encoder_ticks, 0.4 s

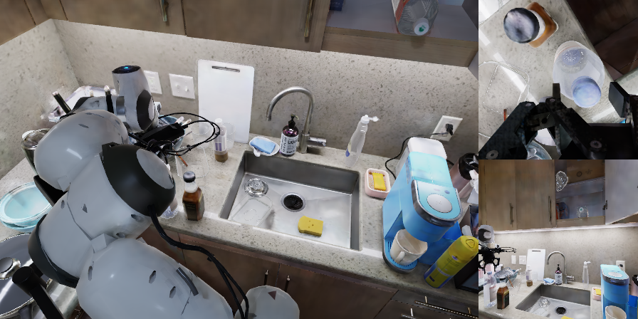R joints 91 42 -58 -93 35 113 -34, 471 474 257, 1 -4 -100, -87 49 -3, 56. Camera -107 -10 977, 67 23 -70, 33 -95 0
3082,2528,1392,993,2452,3333,1662,56

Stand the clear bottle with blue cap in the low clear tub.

3076,2525,1405,975,2474,3361,1641,56
